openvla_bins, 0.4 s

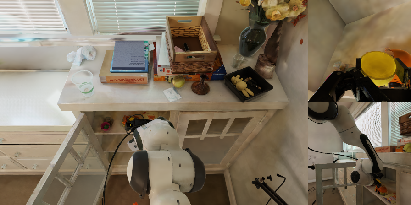R -132 116 1202, -42 -41 81, 85 13 50, 56. Camera 1143, 0 -61 -79

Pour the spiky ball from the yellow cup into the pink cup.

165 129 131 140 152 109 46
